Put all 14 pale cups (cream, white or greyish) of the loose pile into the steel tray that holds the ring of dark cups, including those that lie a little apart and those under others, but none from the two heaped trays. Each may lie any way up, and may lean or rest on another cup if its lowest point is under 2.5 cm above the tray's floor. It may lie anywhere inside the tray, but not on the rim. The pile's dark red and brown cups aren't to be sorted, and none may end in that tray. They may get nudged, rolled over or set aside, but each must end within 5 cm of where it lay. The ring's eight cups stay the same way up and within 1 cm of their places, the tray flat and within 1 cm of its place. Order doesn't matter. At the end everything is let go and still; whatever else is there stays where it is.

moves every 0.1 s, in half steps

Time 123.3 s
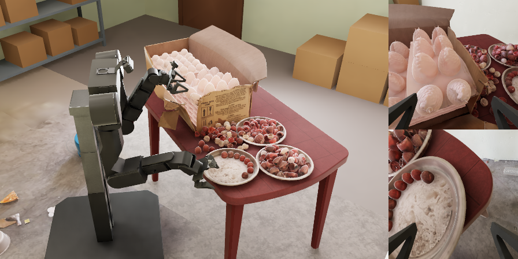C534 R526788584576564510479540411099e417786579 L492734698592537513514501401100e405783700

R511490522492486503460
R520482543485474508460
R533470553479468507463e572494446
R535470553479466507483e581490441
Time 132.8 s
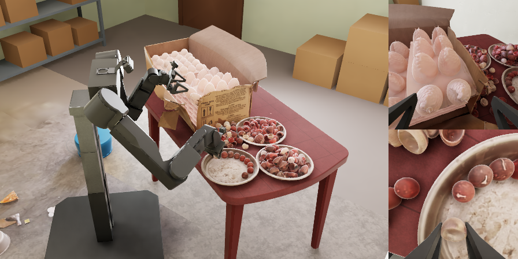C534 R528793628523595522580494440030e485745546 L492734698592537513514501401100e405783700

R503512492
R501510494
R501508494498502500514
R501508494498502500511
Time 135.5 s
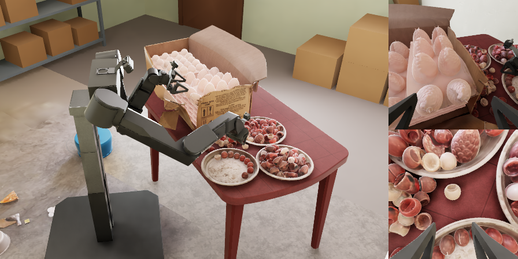C534 R559783645530591528573498431048e498731568 L492734698592537513514501401100e405783700

R534506533504504501500
R519504525
R509510521
R505514523504500501500
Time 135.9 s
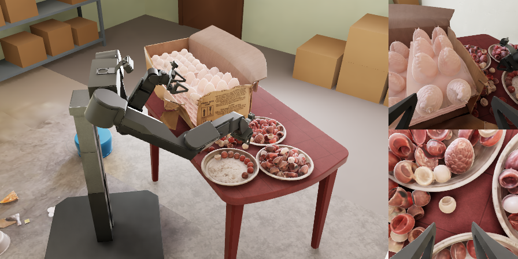C534 R564785647531591528571498430048e499730574 L492734698592537513514501401100e405783700

R501518522
R499514524
R497514522
R499514522
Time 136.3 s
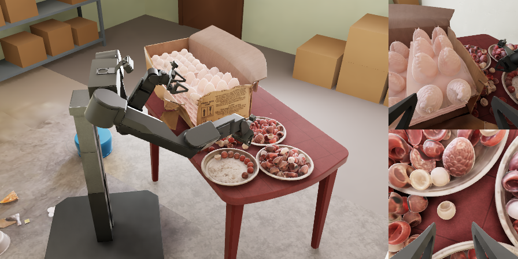C534 R565788648530591529571499429048e499730576 L492734698592537513514501401100e405783700

R499514522
R497510520
R495504520
R494500517
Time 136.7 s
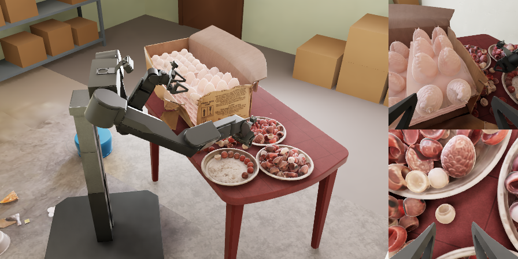C534 R566790648530591529570499429048e499730578 L492734698592537513514501401100e405783700

R493498519
R493496521
R493496519
R494498515
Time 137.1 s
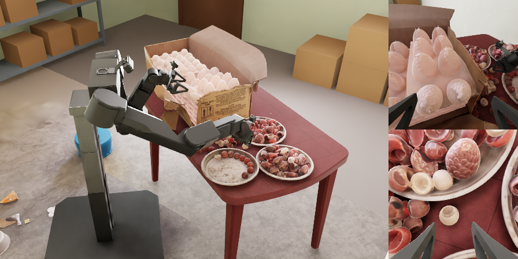C534 R565790650530591529571500429048e499730579 L492734698592537513514501401100e405783700

R497498508
hold
hold
R501520510
R504542517
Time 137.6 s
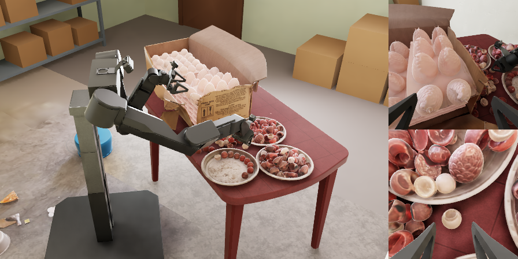C534 R565791652531590531572500430048e499730581 L492734698592537513514501401100e405783700

R503550508
R503546496
R504532484
R500520486
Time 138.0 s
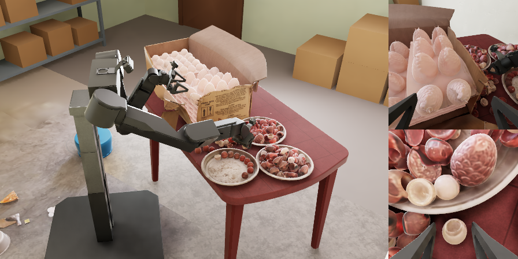C534 R566796654530590531571500430048e499730586 L492734698592537513514501401100e405783700

R497510494498500502495
R497508495500500500495
R497508495500500500492
R499508494498500502492
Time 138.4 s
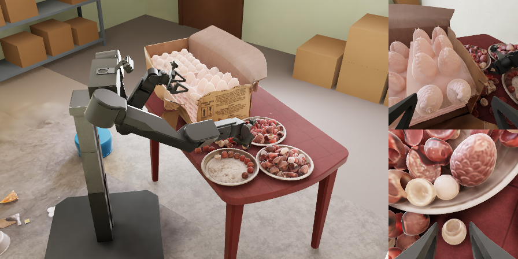C534 R566796653530590531571500430039e499730586 L492734698592537513514501401100e405783700

R499508494498500502492
R499506496500502500492
R498504498500500500492
R498504498500500500492
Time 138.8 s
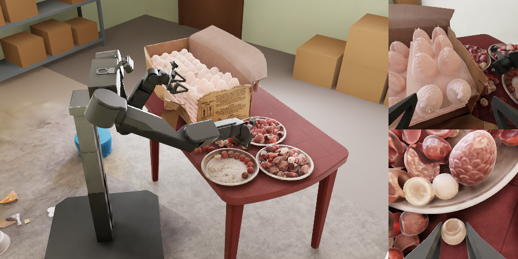C534 R566797653530590530571500430030e498730586 L492734698592537513514501401100e405783700

R498504498500500500492
R498504498500500500495
R498504498500500500495
R502486502500500500506
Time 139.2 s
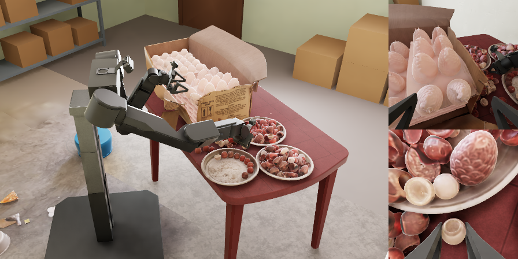C534 R566797653530590531571500430029e499730586 L492734698592537513514501401100e405783700

R507470505
R509454507
R512442504
R514430504
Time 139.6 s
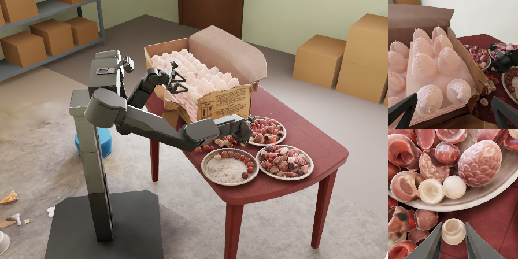C534 R564792655529591529572500431029e499729586 L492734698592537513514501401100e405783700

R517430494
R519450493
R517466496
R513480496
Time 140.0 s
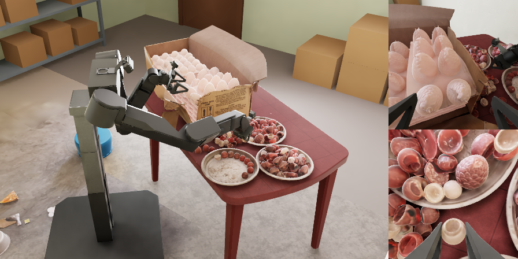C534 R565787655529591530573499431029e500728583 L492734698592537513514501401100e405783700

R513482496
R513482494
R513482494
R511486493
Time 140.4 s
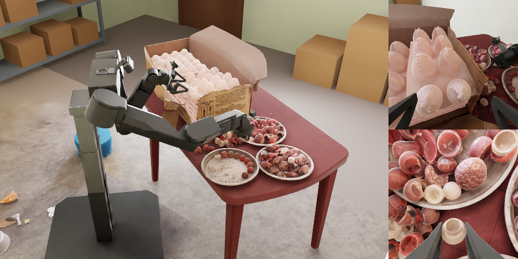C534 R566786655530590530572499431027e500727583 L492734698592537513514501401100e405783700

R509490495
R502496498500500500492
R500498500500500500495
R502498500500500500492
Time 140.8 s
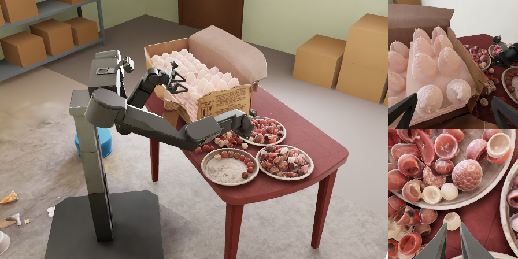C534 R567785654530590530572499430017e500727583 L492734698592537513514501401100e405783700

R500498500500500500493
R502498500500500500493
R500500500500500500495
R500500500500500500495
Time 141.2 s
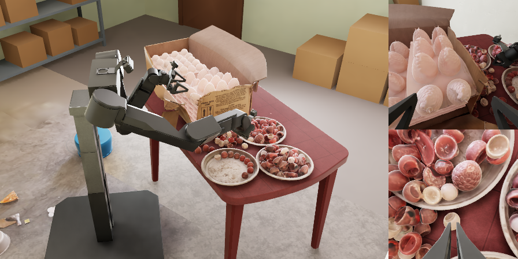C534 R567784654530590530572499430004e500727583 L492734698592537513514501401100e405783700

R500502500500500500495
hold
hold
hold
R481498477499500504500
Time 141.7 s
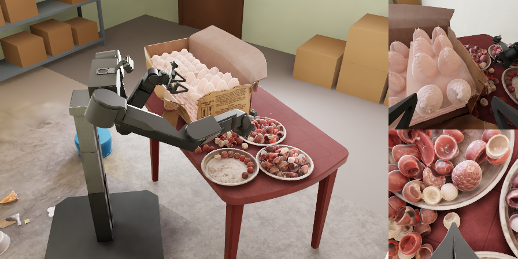C534 R566784654530591530572499430000e500727581 L492734698592537513514501401100e405783700

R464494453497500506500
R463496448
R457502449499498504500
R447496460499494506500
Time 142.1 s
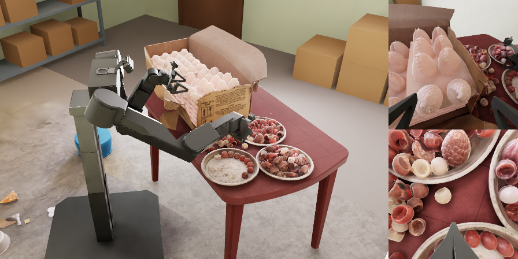C534 R560783642527592527571500429000e498730569 L492734698592537513514501401100e405783700

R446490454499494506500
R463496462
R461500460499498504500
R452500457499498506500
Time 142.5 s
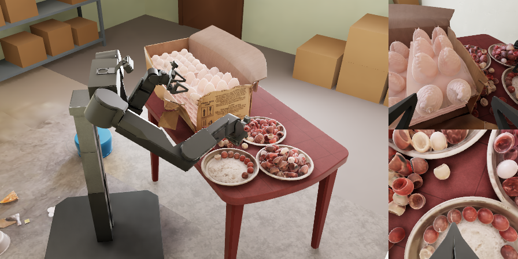C534 R553781634524593526572502430000e496732558 L492734698592537513514501401100e405783700

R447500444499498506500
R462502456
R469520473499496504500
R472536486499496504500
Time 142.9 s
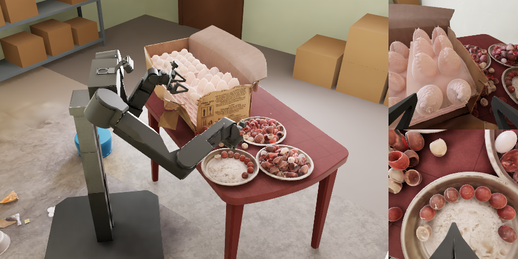C534 R547782625521594526572503430000e492734548 L492734698592537513514501401100e405783700

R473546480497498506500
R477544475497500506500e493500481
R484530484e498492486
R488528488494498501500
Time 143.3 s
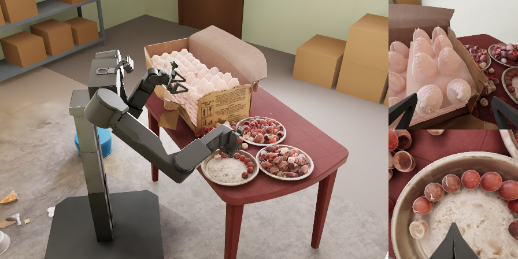C534 R544788622518595526571506430000e490735545 L492734698592537513514501401100e405783700

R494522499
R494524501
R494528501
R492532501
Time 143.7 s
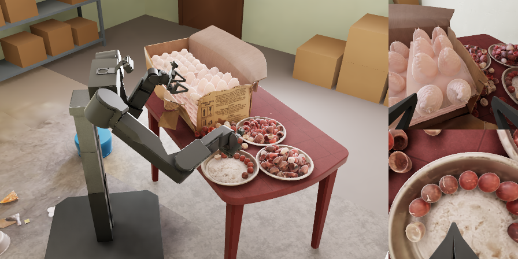C534 R545789621520594526571505430000e490735545 L492734698592537513514501401100e405783700

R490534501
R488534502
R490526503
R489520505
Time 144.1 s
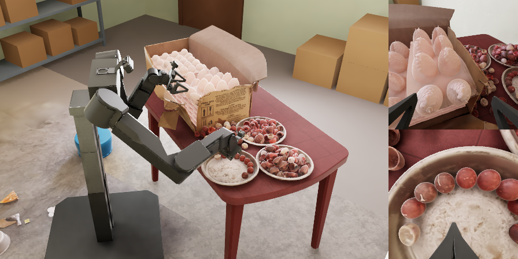C534 R545791620520595525571504429000e490735545 L492734698592537513514501401100e405783700

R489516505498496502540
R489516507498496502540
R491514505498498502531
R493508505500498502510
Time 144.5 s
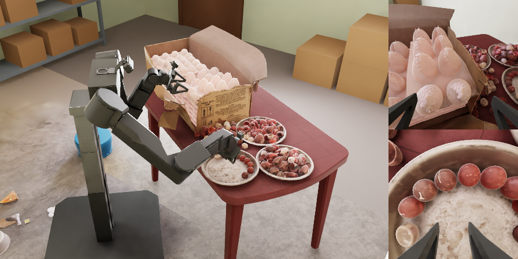C534 R544793620519595524571504430039e490736546 L492734698592537513514501401100e405783700

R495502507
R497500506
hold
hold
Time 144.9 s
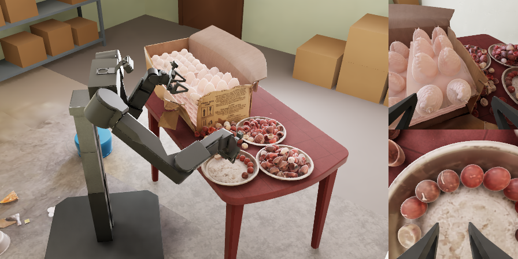C534 R544793621518595525572504430039e490736546 L492734698592537513514501401100e405783700

hold
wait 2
R512480518500496498508
R523460538499490496508
R538432560501484490505
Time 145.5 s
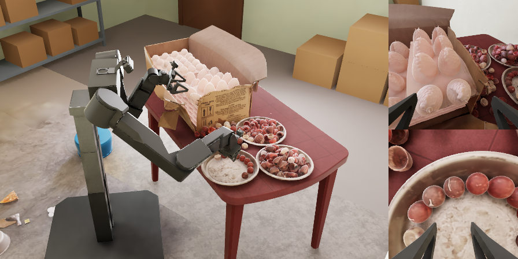C534 R545791626518595525575503434045e492734550 L492734698592537513514501401100e405783700

R549414569502480488500
R552418564502482488500
R550424562499484490500
R548456557499484492500
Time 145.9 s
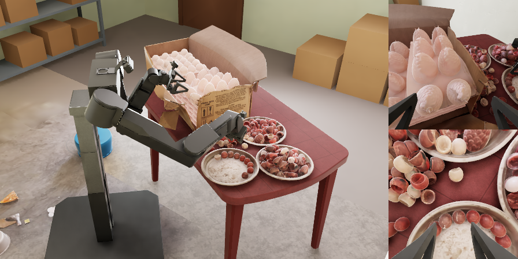C534 R553776640520593530585498447045e499726561 L492734698592537513514501401100e405783700

R552482560499486492500
R541502538499492496500
R534526519497494495500
R531536506497496494500
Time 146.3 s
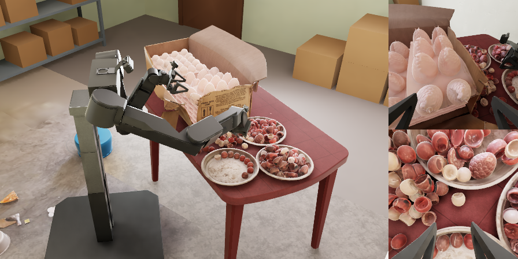C534 R559777649520592533589496455045e502722571 L492734698592537513514501401100e405783700

R526540504497496495500
R519532509499494496500
R516518502
R514514498
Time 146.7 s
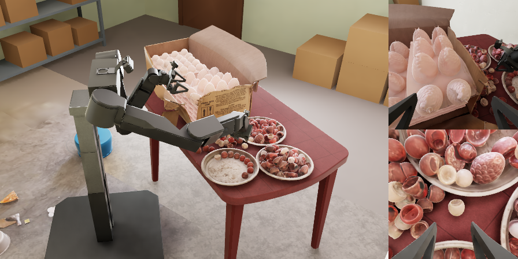C534 R562785651521592533590494458045e502722578 L492734698592537513514501401100e405783700

R514510500
R512512504
R509508505
R510508503
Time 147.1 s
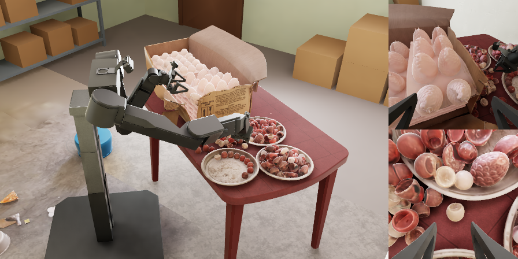C534 R563788652521592533590494458045e502722581 L492734698592537513514501401100e405783700

R510508501
R510508501
R508504499
R506498497
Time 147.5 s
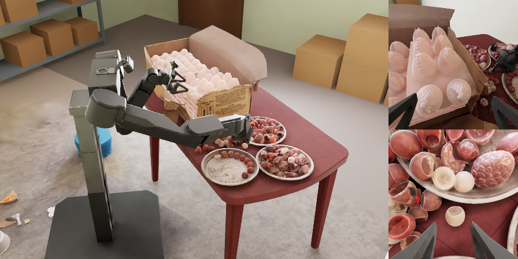C534 R563790652521592532590494457045e502722584 L492734698592537513514501401100e405783700

R506494497
R506494497
R506494497
R506494497
R506494499
R504494499
R504494499
R500498502
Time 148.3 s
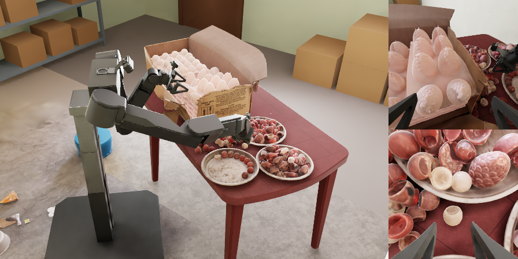C534 R564790652522592532590493457045e502722584 L492734698592537513514501401100e405783700

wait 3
R502512502
R503524505502504502500
R501530504499508504500
R497528504499506504500
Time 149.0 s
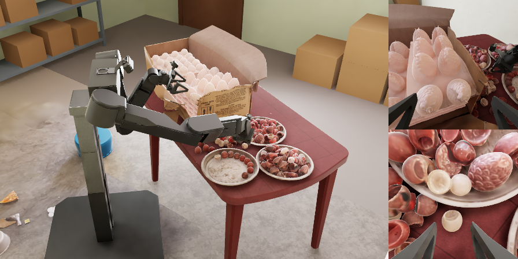C534 R565792653523592532589494456045e502722587 L492734698592537513514501401100e405783700

R498524502502504502500
R498526498
R496530499
R495530503
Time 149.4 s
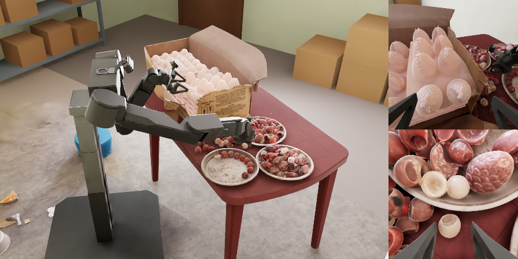C534 R566794653524591533589494454045e501722590 L492734698592537513514501401100e405783700

R493528505
R496520499
R497514495
R497510494
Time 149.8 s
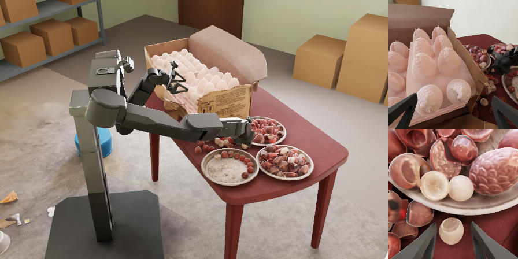C534 R566796654523592533589494454045e501722593 L492734698592537513514501401100e405783700

R496508497
R496508499
R496508499
R496508499
R496506501
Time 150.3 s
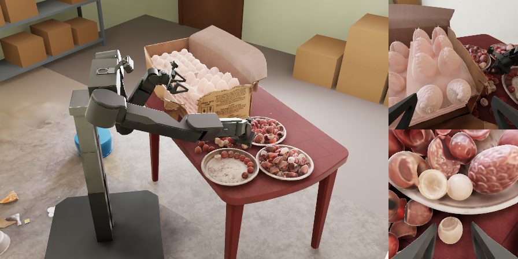C534 R566797654523592532588494454045e501722593 L492734698592537513514501401100e405783700

R496506501
R496504501
hold
hold
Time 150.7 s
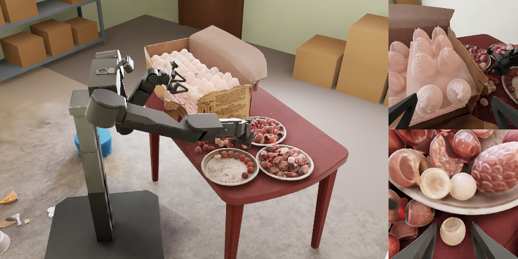C534 R565797654522592532589495454045e500722593 L492734698592537513514501401100e405783700

hold
R500500498500500500495
R500500500500500500495
R500500498500500500492
R500500500500500500492
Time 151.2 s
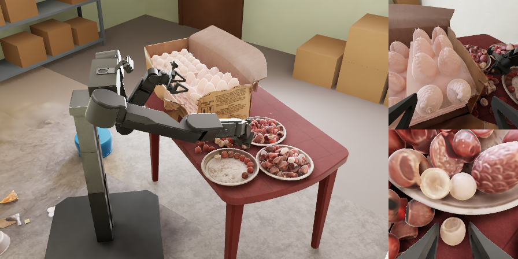C534 R565797654522592532589495454037e500722593 L492734698592537513514501401100e405783700

R500498500500500500492
R500500498500502500492
R502500500500500500492
R500500498500500500492
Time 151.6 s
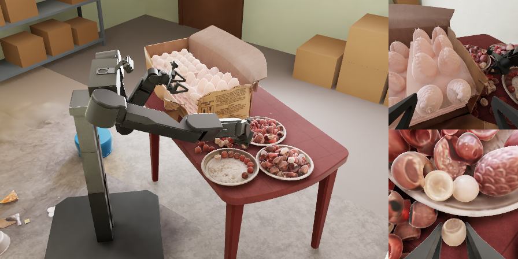C534 R565797655522592533589495454029e500722593 L492734698592537513514501401100e405783700

R503500494498502500495
R503500496500502500495
R504484503500500500506
R510468501
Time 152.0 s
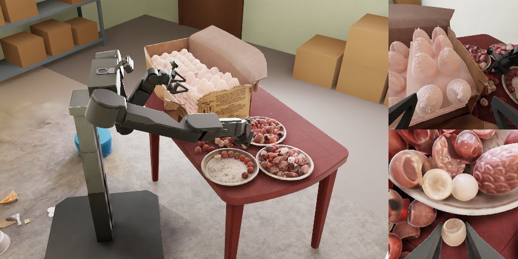C534 R565797654522592532589495454029e500722593 L492734698592537513514501401100e405783700

R509452505
R511442508
R511434506506500497500
R513436496
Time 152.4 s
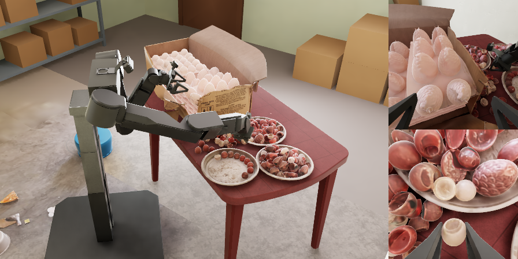C534 R564790655521593531589495455029e501720590 L492734698592537513514501401100e405783700

R513452496
R512470500
R508482499
R508484499
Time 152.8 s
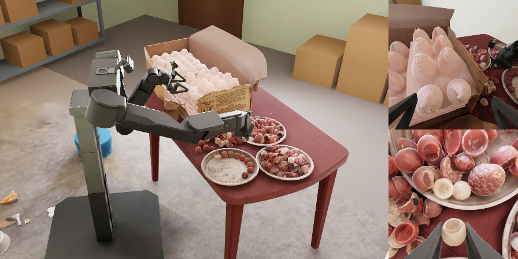C534 R565787655522593531589494455029e502720588 L492734698592537513514501401100e405783700

R508486499
R508486497
R509488495
R508490497
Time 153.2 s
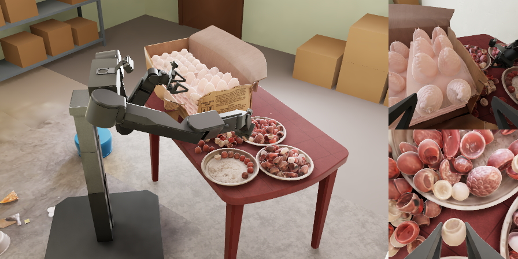C534 R566785655522592532589495455029e502719587 L492734698592537513514501401100e405783700

R505496497
hold
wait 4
R481498475498502502500
R465494451495506503500
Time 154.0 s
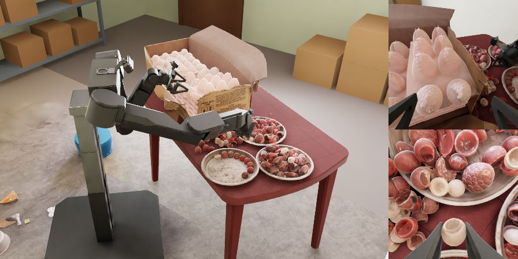C534 R565784652523593530587494451029e502720583 L492734698592537513514501401100e405783700

R460498454
R453502463502498502500
R444492470500500502500
R438486467
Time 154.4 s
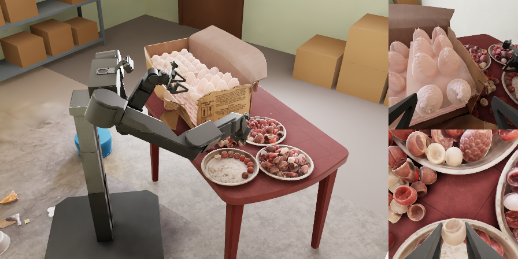C534 R558783641522594527585495448029e500725567 L492734698592537513514501401100e405783700

R458494472502498500500
R460500466500500502500
R453498463498502502500
R442498451500502502500
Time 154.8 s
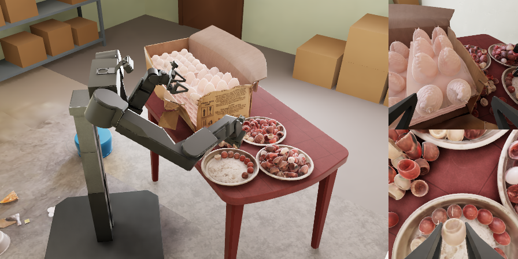C534 R551782632523594525584495446029e497728555 L492734698592537513514501401100e405783700

R461502462
R468520481500500502500
R475532492498502502500
R471542492
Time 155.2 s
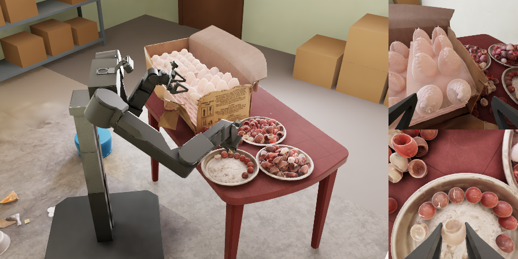C534 R546785626522594525583496444029e494730548 L492734698592537513514501401100e405783700

R478540483497500504500
R486530484
R491526495
R492526501
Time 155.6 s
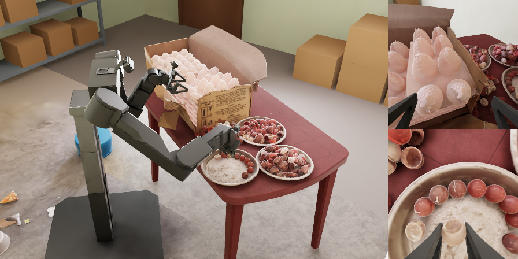C534 R545788624521594525582496443029e492732547 L492734698592537513514501401100e405783700

R492530501
R492532501496500501500
R490534503
R489532505
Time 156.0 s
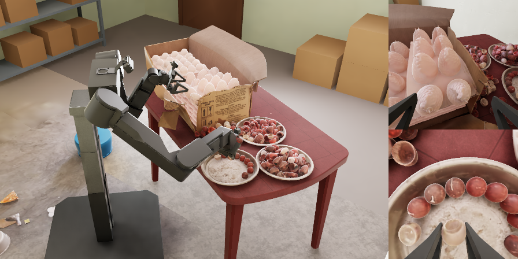C534 R545791623522594524581496442029e492733547 L492734698592537513514501401100e405783700

R489528505
R489522505
R489518509
R489516509498498502514
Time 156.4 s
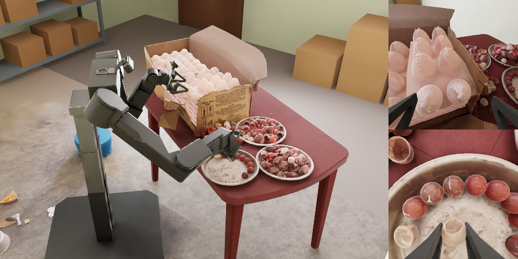C534 R545792622522595524581496442031e492733547 L492734698592537513514501401100e405783700

R489516509498498502511
R489516509498496502507
R489514509
R491512509
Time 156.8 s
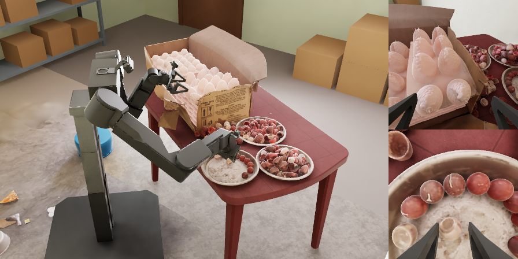C534 R545794622522595523581496442039e492734547 L492734698592537513514501401100e405783700

R495506509
R497502508
hold
hold
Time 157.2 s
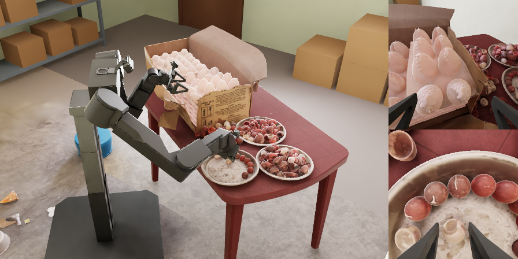C534 R544794623521595523582496443039e492734548 L492734698592537513514501401100e405783700

hold
R506476503
R512452504
R503426521
R495410536
